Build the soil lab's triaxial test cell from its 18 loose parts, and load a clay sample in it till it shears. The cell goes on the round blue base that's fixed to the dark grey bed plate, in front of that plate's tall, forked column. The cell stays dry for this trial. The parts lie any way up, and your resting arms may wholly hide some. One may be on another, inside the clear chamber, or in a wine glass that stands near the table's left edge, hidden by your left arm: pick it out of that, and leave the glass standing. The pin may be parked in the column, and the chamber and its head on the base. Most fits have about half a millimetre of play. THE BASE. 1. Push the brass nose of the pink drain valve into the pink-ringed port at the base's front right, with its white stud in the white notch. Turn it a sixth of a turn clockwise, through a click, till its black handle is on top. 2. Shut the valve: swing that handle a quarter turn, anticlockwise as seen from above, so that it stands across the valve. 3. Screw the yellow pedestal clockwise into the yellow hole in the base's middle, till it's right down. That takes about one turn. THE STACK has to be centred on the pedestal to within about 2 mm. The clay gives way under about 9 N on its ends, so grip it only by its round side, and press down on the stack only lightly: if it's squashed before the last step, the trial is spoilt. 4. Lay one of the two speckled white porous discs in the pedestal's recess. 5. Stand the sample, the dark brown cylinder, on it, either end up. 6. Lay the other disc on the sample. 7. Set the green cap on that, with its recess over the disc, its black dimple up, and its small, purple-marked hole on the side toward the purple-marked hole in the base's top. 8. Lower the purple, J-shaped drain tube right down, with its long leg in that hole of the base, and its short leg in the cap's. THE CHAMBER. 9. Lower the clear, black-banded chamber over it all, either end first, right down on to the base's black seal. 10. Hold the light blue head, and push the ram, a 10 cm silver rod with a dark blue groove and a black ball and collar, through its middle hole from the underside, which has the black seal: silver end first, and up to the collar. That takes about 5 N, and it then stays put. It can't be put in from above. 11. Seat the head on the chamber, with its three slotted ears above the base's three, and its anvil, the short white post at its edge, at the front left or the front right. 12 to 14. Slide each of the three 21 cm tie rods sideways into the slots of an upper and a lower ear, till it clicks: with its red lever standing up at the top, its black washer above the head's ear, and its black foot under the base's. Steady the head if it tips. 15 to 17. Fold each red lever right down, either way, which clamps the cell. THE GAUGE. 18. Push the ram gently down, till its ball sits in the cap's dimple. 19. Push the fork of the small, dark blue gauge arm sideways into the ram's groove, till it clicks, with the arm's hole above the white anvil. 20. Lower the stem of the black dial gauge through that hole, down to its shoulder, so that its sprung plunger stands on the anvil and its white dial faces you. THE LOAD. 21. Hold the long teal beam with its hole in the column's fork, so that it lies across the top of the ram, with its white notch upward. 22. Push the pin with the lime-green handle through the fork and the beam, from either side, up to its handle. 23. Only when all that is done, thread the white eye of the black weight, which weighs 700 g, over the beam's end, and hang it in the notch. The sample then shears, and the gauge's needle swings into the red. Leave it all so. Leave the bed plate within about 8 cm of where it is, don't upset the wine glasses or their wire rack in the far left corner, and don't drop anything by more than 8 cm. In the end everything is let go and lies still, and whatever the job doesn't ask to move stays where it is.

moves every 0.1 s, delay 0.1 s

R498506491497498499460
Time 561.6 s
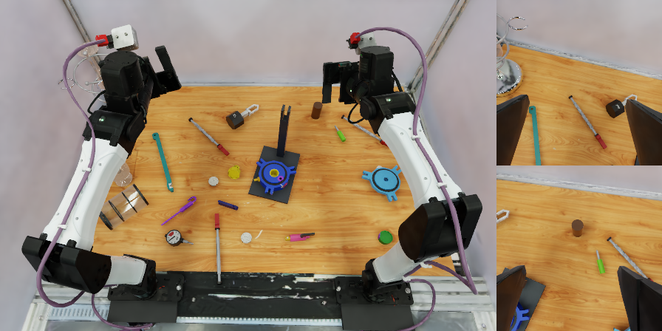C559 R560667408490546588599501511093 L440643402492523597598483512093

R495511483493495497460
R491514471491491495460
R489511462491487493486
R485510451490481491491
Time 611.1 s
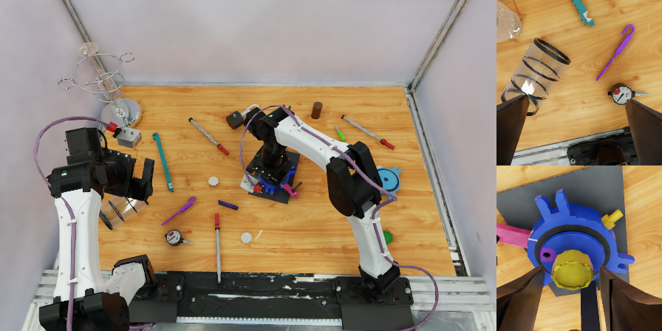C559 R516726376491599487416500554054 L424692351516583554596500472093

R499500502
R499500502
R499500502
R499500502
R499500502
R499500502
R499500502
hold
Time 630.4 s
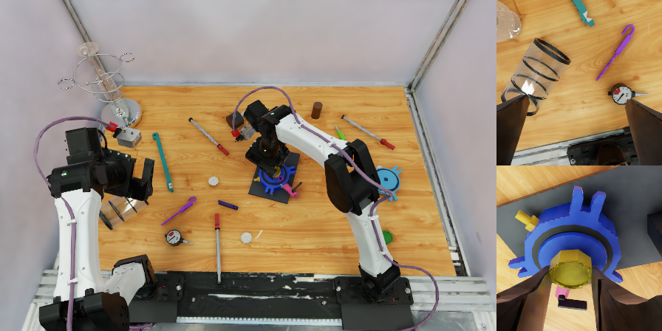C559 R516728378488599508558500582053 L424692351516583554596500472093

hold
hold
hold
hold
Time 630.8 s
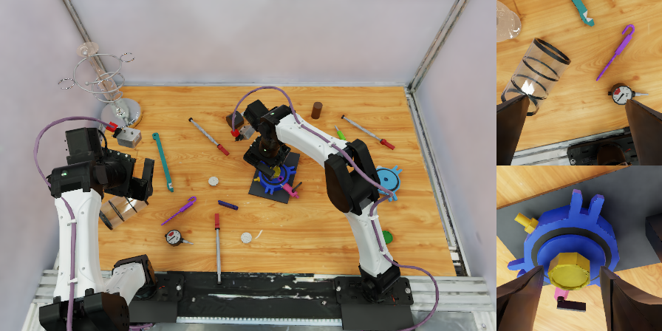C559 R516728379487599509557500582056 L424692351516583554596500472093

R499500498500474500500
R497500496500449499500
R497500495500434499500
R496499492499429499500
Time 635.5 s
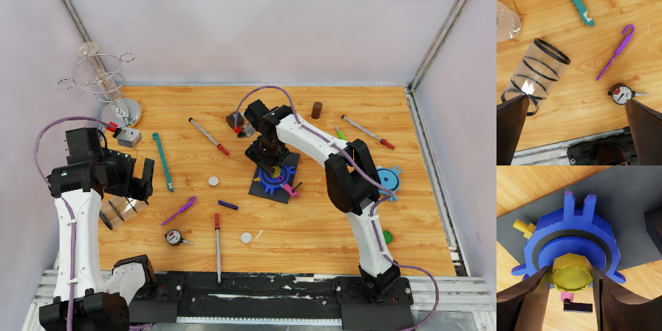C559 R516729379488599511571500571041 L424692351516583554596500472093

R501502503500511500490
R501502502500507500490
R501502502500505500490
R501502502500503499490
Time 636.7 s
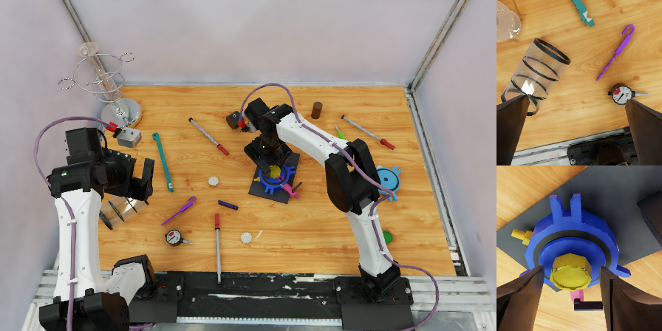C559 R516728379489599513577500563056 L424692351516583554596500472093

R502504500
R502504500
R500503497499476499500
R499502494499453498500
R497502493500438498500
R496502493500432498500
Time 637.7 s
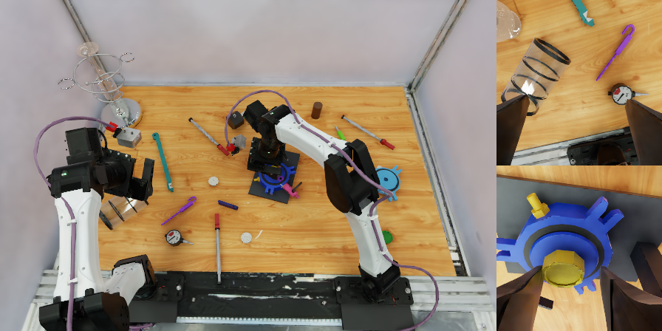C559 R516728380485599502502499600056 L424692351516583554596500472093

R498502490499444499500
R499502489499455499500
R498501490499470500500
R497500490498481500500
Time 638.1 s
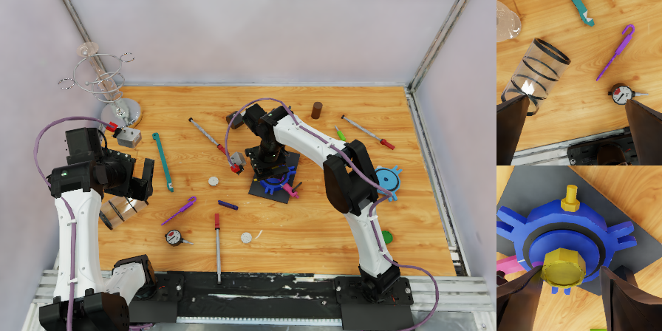C559 R517729379487599495459499591056 L424692351516583554596500472093

R496498491499488501500
R496498490498493501500
R496498490498495501500
R496498490498496501500
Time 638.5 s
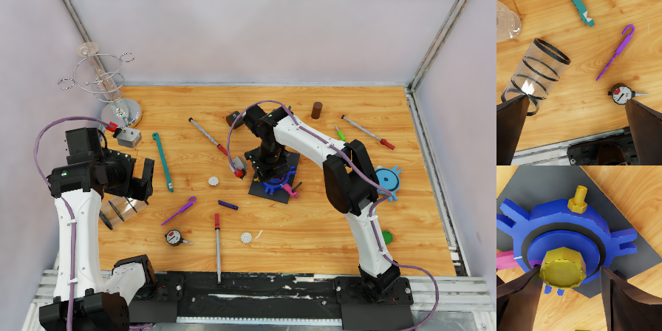C559 R517729380487599495453499588056 L424692351516583554596500472093

R497498490498496501500
R498497492499497501500
R500497494
R501497497
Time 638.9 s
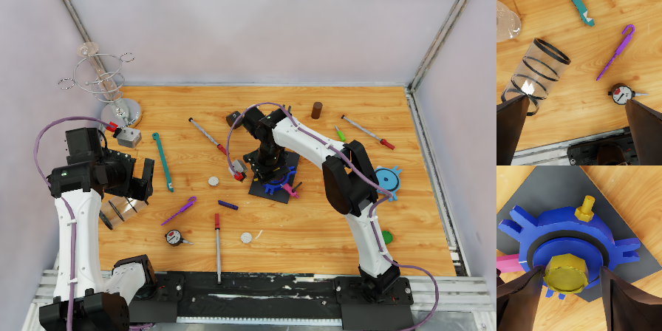C559 R516730377487599493450500586056 L424692351516583554596500472093

R500497500
R500497501
R500497502
R500497502
R500497502
R500498502
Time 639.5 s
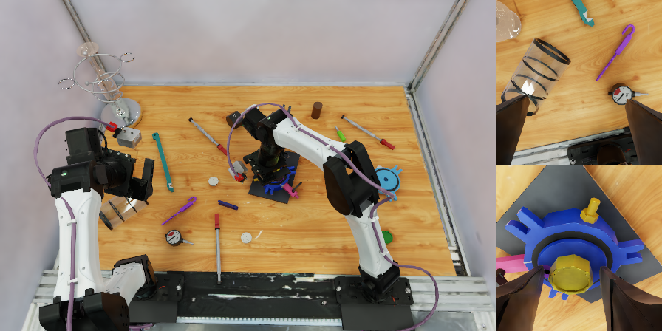C559 R516729377487599492449500586056 L424692351516583554596500472093

R500498501
R500499502
R500499502
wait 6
R500499501500501500460
R500499501500501500460
R499499501500501500460
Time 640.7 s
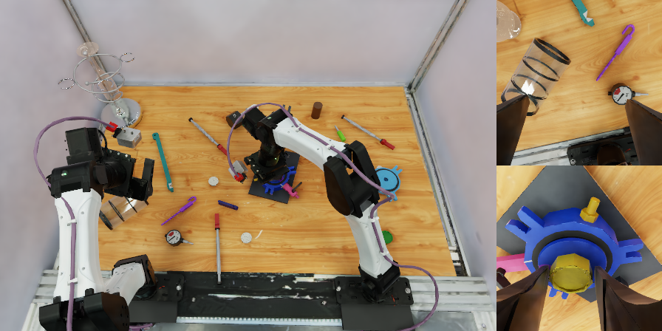C559 R516729377487599492449500586040 L424692351516583554596500472093

R499500501500500500461
R499500501500500500461
R500500501500501500461
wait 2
R500501503500523500490
R500502505500545501490
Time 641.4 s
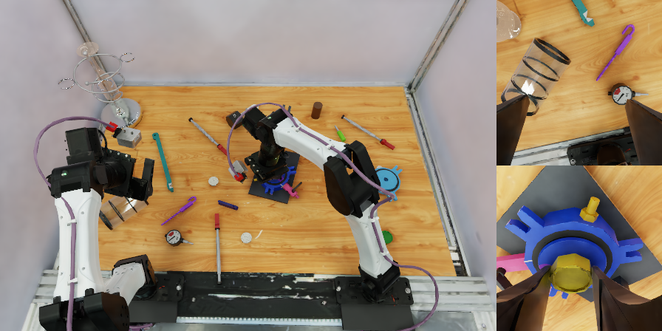C559 R516729377486599493452500588040 L424692351516583554596500472093

R500503505499560501490
R499503505499565501490
R500503505499567501490
R500503505499567501490
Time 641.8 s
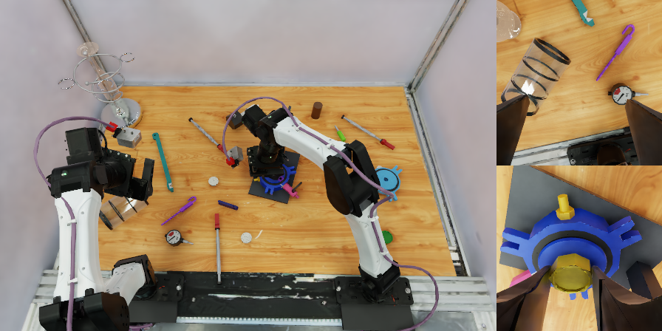C559 R515729378484599501504500600040 L424692351516583554596500472093

R501503505499567501490
R501503505499566500490
R501503505499555500490
R502503504500544500490
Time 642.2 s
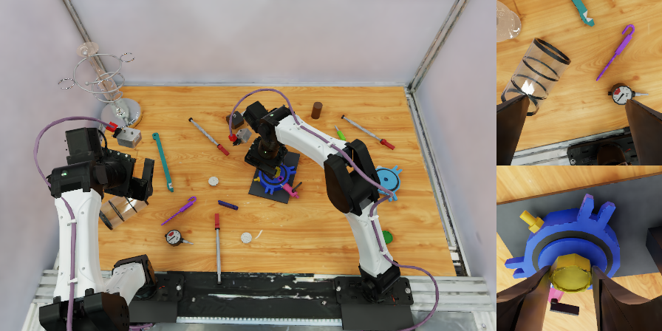C559 R516729379487599509559500581040 L424692351516583554596500472093

R501503503500529500490
R501503502500518499490
R501503502500510499490
R501503501500505499490
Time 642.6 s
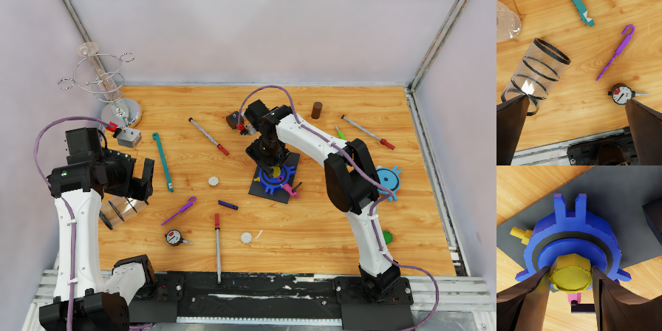C559 R516729379490599512575500566040 L424692351516583554596500472093

R501503502501503500490
R500503502
R501503501
R501503501
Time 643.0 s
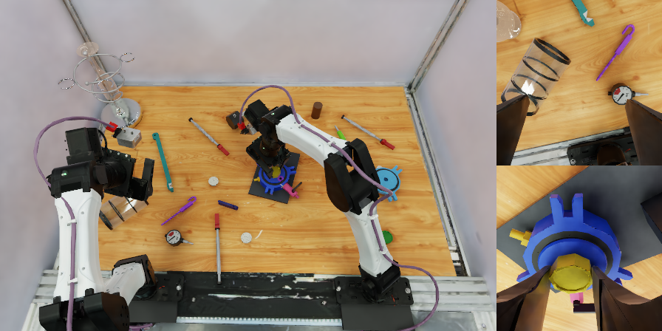C559 R516729379490599512577500564040 L424692351516583554596500472093

R501502501500500500517
R501502501500500500517
R501502501500500500516
R501502501
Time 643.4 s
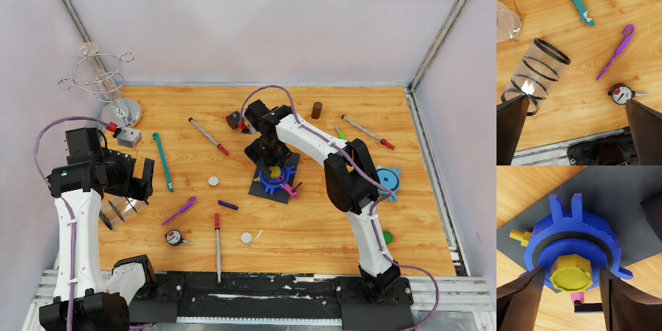C559 R516729379490599512577500563056 L424692351516583554596500472093

R501502501
R501502501
R501502501
R500500499500476499500
R498498497500454498500
R497498495500439498500
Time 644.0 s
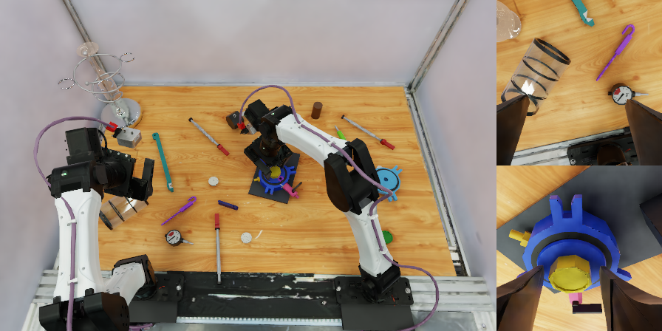C559 R516729380489599512569499572056 L424692351516583554596500472093

R496498494500433499500
R496499493499432499500
R495499491499431499500
R496499490500430499500
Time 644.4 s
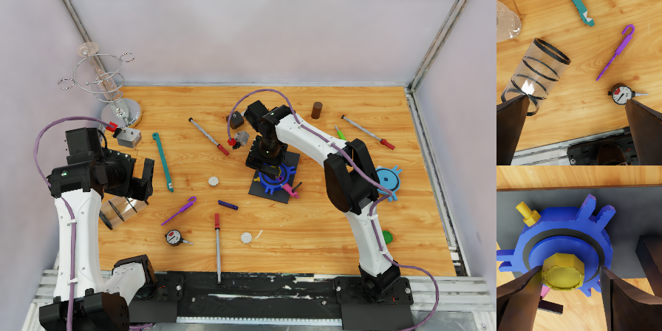C559 R517729380485599504518499598056 L424692351516583554596500472093

R496499490500430499500
R497499489500432499500
R499499489500433499500
R500498489499445499500
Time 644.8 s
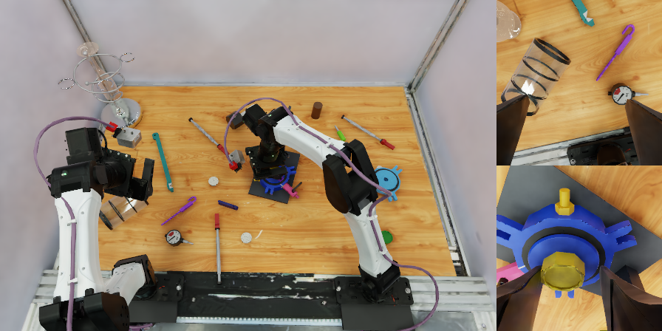C559 R516730379486599495459499591056 L424692351516583554596500472093

R500498488499455499500
R500498488498471499500
R500498488498481500500
R500498489498489499500
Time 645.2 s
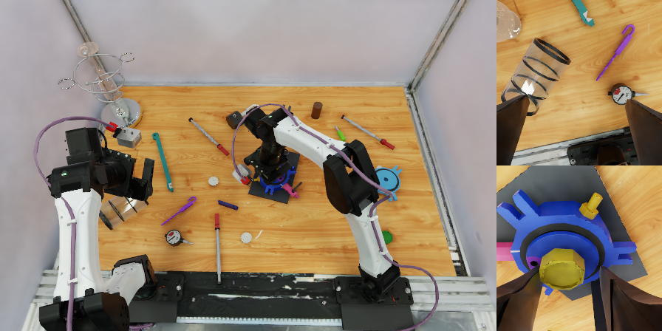C559 R516730380488599492432498574056 L424692351516583554596500472093

R500498489498493499500
R500498489497495499500
R500498489497496499500
R500498490497496499500
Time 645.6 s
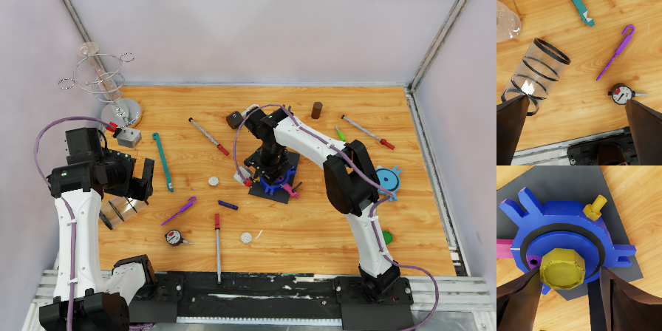C559 R516730379489599492429498571056 L424692351516583554596500472093

R501498490498498499500
R501498492
R501498495
R500498499
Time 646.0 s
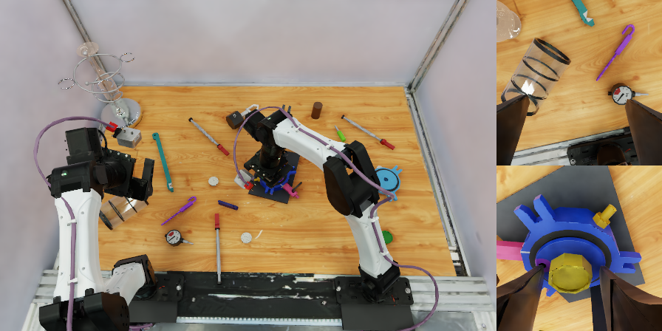C559 R516729377490599490427500569056 L424692351516583554596500472093

hold
hold
hold
hold
R499500501500500501460
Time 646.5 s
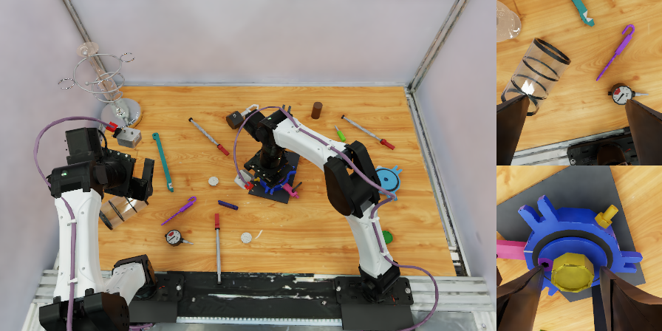C559 R516729377490599489427500569056 L424692351516583554596500472093

R499500502500500501460
R500500502500500501460
R500500502500500500462
R499500501500500500462
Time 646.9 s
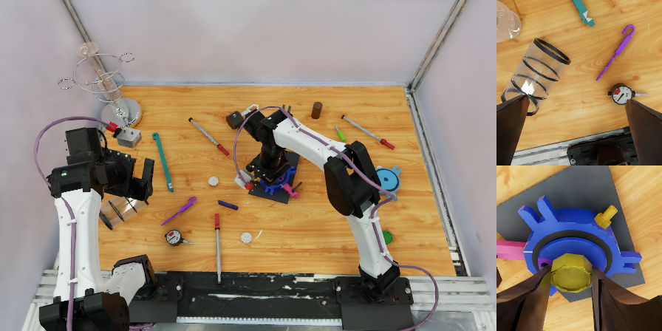C559 R516729377490599489427500569039 L424692351516583554596500472093

R499500501500500501462
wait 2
R497501501500520501490
R496502501500540501490
R498502503499555501490
R500502506499561501490
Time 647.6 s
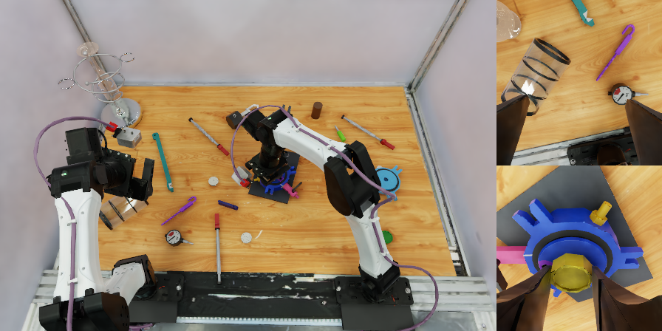C559 R516729377487599492446499584039 L424692351516583554596500472093

R500502506499563500490
R499502505498563500490
R499502506499564500490
R500502506499564499490
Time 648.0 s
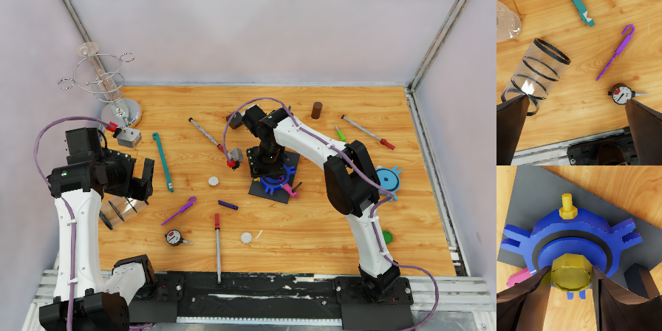C559 R516729378484599500498500600039 L424692351516583554596500472093

R500502506499563499490
R500502506499562499490
R501502506499552499490
R501502505500542499490
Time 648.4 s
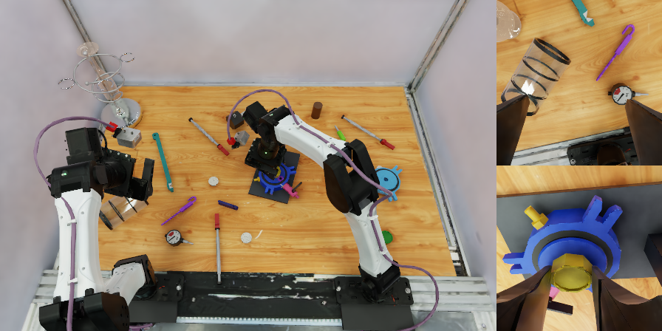C559 R516729378486599507550501587039 L424692351516583554596500472093

R501501505500528499490
R501501504501518499490
R501501504501511499490
R500501503501507499490
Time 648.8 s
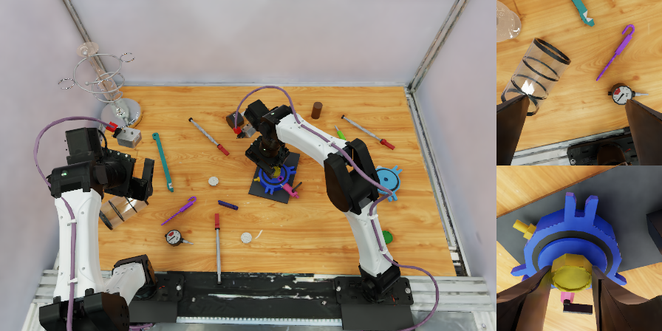C559 R516729379487599509566501575039 L424692351516583554596500472093

R501501503501505499490
R500501503501504499490
R501501503501503499490
R500501503
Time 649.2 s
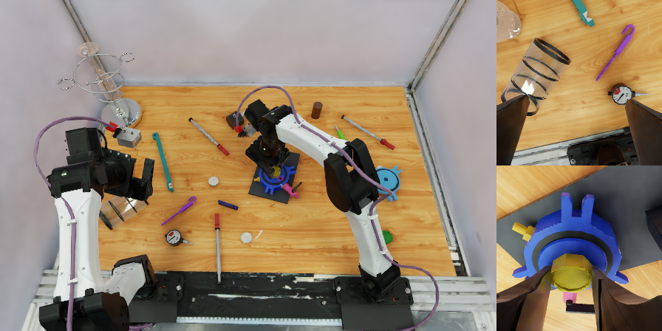C559 R516729379488599510569501572039 L424692351516583554596500472093

R501501503
R501501503501500499518
R501501502500499499518
R501501502500499499517
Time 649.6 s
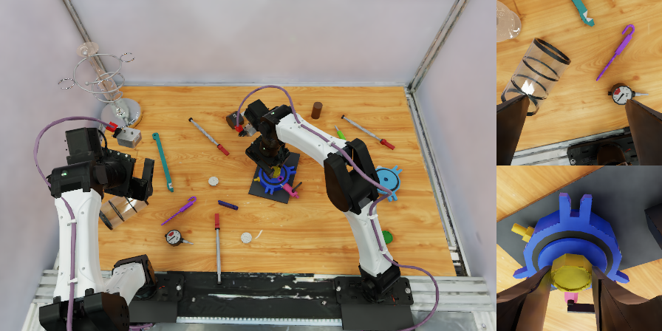C559 R516729379488599510570501571054 L424692351516583554596500472093

R501503501
R502506499
R502507498
R502506498
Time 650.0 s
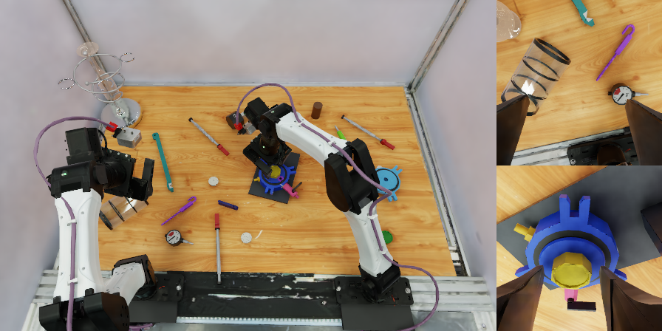C559 R515728379488599510570501571056 L424692351516583554596500472093

R500504497500476499500
R499501495501453499500
R498500494501438499500
R498500492500432499500
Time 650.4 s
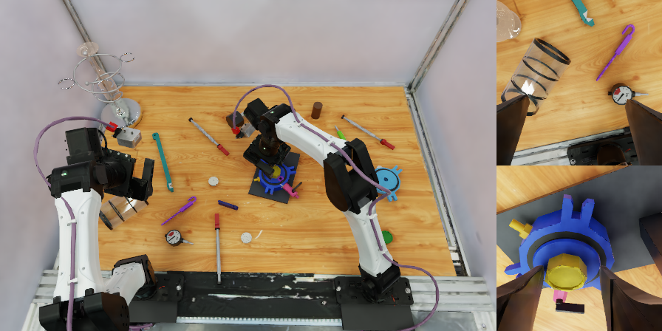C559 R516729380487599508548499588056 L424692351516583554596500472093

R497500491500431499500
R498500491500431500500
R500500490499433500500
R500499489499434500500
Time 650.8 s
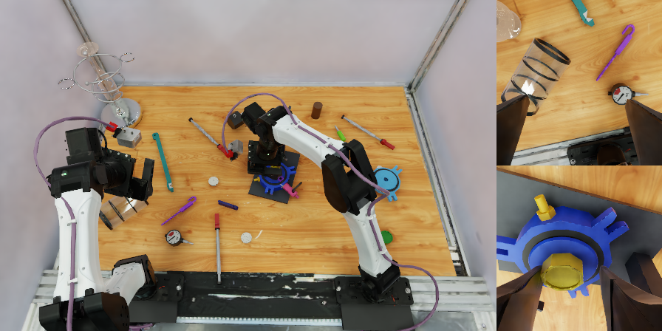C559 R516730380486599500489499599056 L424692351516583554596500472093

R500497489499445501500
R502497490499457500500
R502497492499472501500
R502497492499483501500
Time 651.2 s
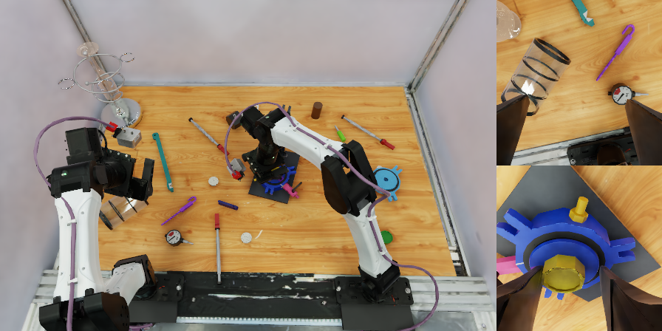C559 R515730378488599493447499585056 L424692351516583554596500472093

R502497493499491501500
R502497494499495501500
R502497494499497501500
R502497494499497501500
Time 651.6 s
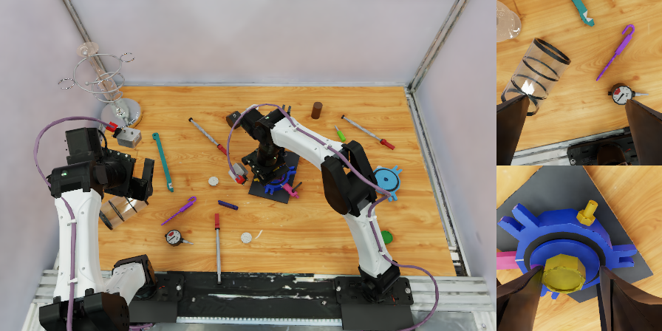C559 R515730378488599492441499581056 L424692351516583554596500472093

R501497494
R501497495
R501497495
R500497497
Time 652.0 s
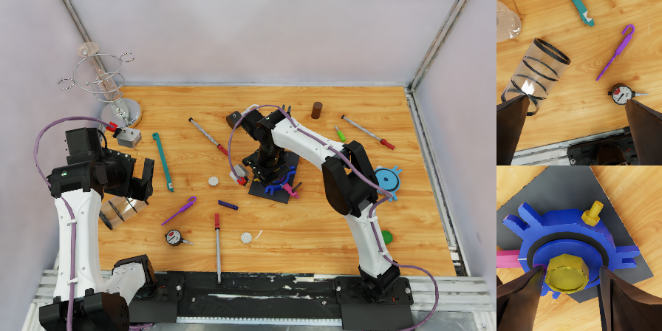C559 R516730377489599492439499580056 L424692351516583554596500472093

R499497498
R499497499
R499497499
R499497499
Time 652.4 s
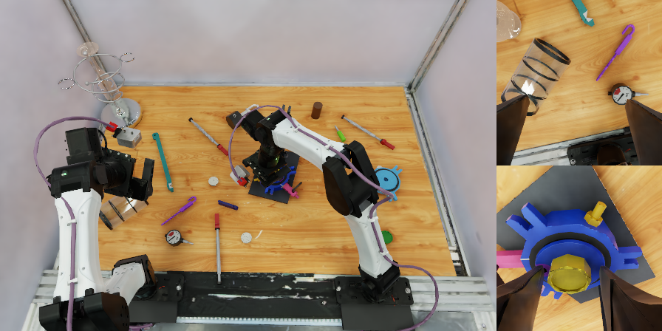C559 R516730377488599492439500579056 L424692351516583554596500472093

R499497499
R500497500
R500497500
R500497501
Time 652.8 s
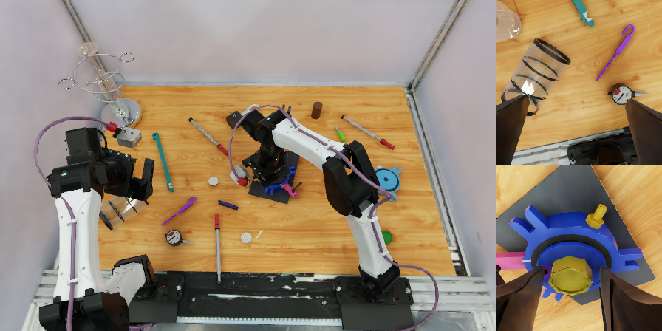C559 R515730376488599490439500579056 L424692351516583554596500472093

R500498502
R500498502
R500499502
R500499502
R500499502
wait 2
R500500502500500500460
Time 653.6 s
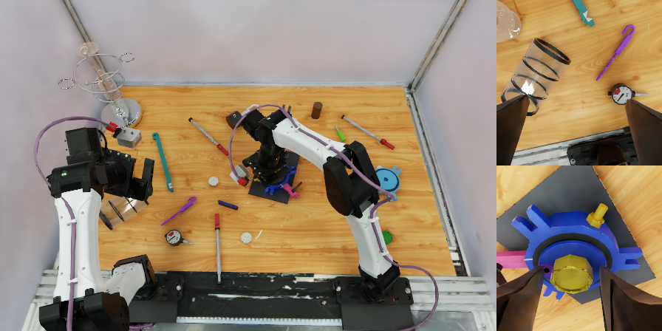C559 R515729376488599491439500579056 L424692351516583554596500472093

R500500502500500500460
R500500502500500500460
R500500502500500500461
R500500502500500500461
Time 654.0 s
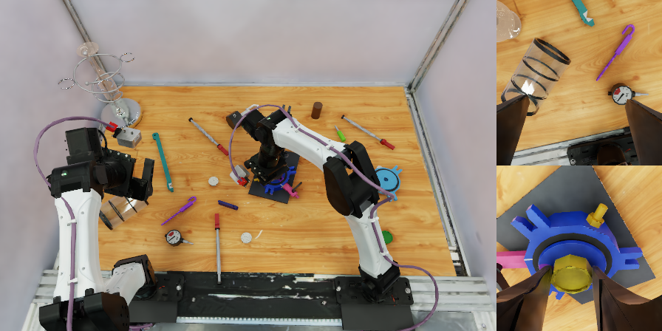C559 R515729376487599491439500579040 L424692351516583554596500472093

R500500502500500500461
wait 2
R500501503500520500490
R500502504499540501490
R499502505499554501490
R499501505499560501490
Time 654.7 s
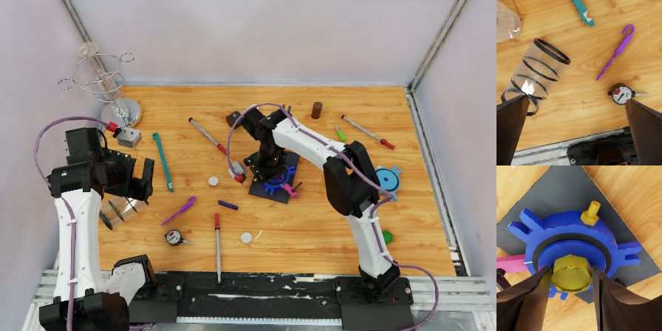C559 R515729377485599494459499591040 L424692351516583554596500472093

R499501506499561500490
R499501506499561500490
R500501506499561499490
R500501506499561500490
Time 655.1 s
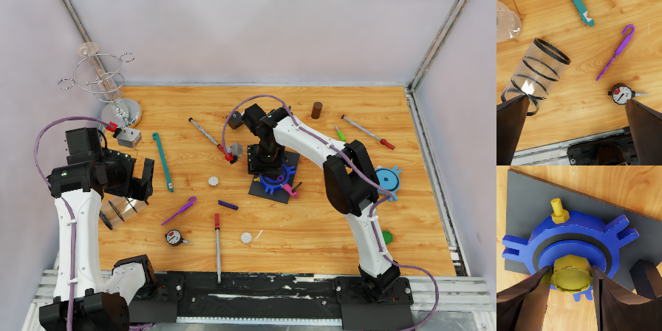C559 R515729378483599501511500599040 L424692351516583554596500472093

R501501506499561500490
R500500500500500500490
R500500500500500500490
R500500499500493500490
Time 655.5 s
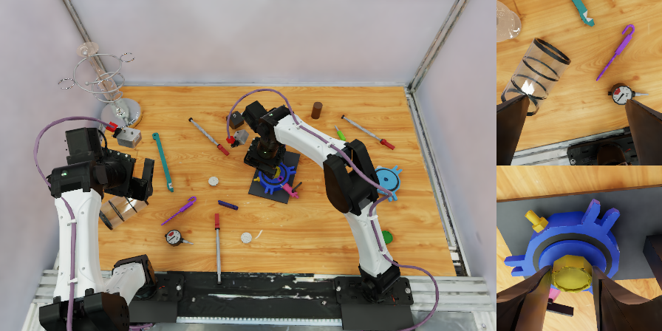C559 R515729379484599505536501593040 L424692351516583554596500472093

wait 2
R500502500
R500504500
R500504500
R500504500
R501504499
R501504499
R501504499
R501503499
R501503499
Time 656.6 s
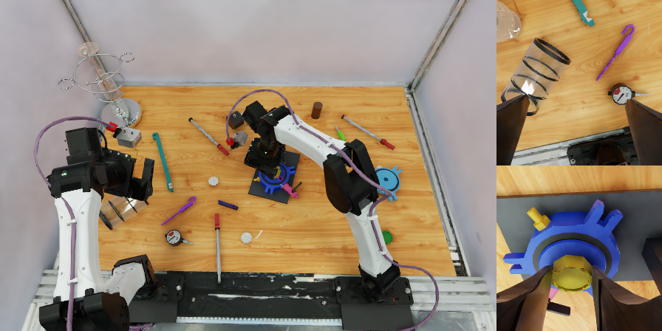C559 R515729378484599505535501594040 L424692351516583554596500472093

R501503499
R501503499
R501503499
R501503499
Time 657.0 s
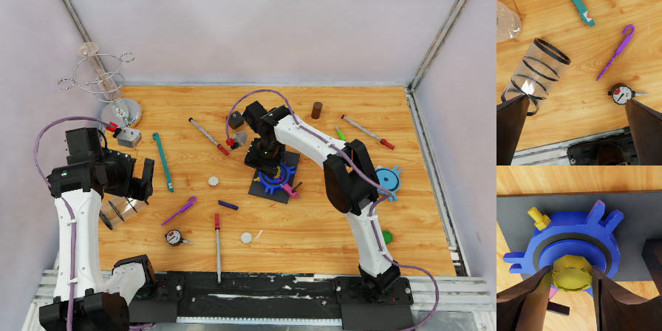C559 R515729378484599505534501594040 L424692351516583554596500472093

R501503499
R501503499
R501503499499500499524
R501503499499501498524
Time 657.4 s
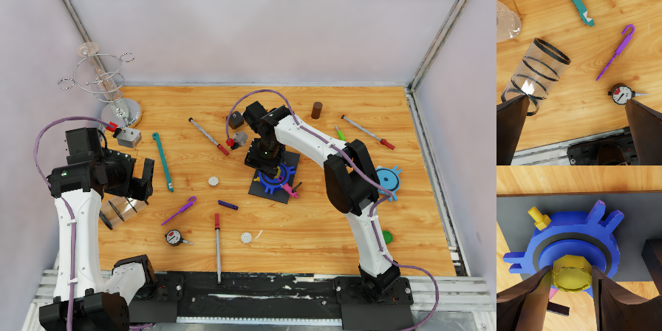C559 R515729378483598505534501594040 L424692351516583554596500472093

R501503499499501498523
R501502499
R501502499
R500502499
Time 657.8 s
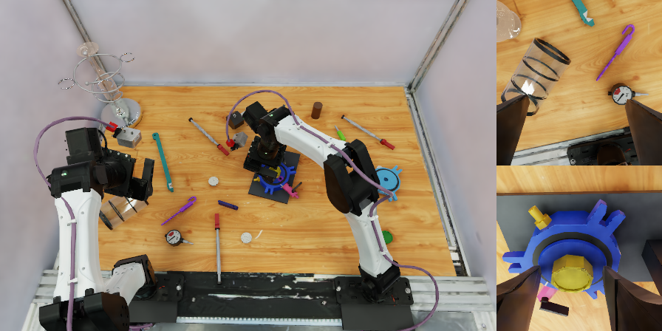C559 R515729378484599505533501594062 L424692351516583554596500472093

hold
hold
hold
hold
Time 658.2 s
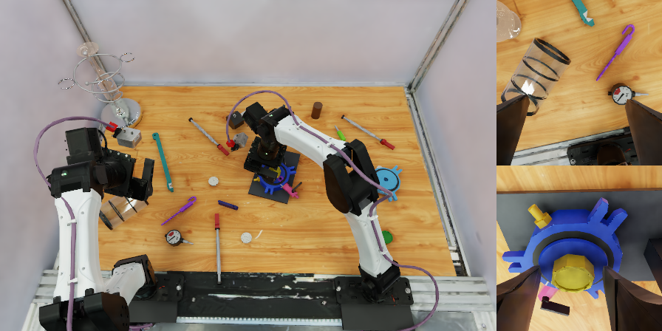C559 R516730378485599504534501594062 L424692351516583554596500472093

hold
hold
hold
hold
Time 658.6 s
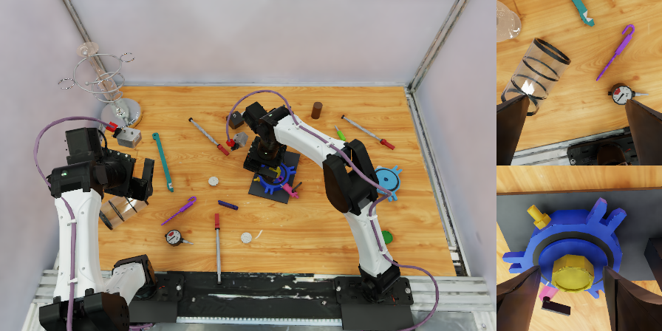C559 R515730378485599504535501594062 L424692351516583554596500472093

R505496495498499499492
R510492488495499496492
R509481488495498497494
R506469489496497499500
R498459487499493503500
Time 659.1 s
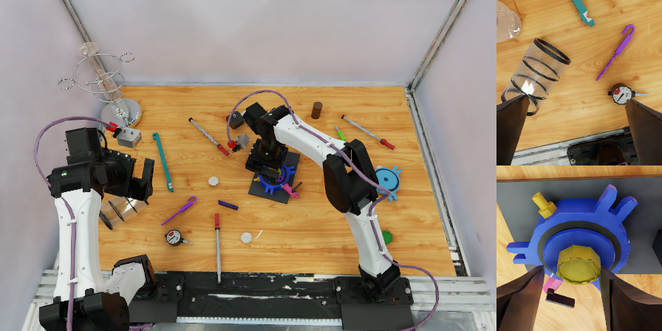C559 R517727376488599500535504594055 L424692351516583554596500472093

R491453481500489505500
R478455474505482510500
R464452470510476516500
R459458458511473519500
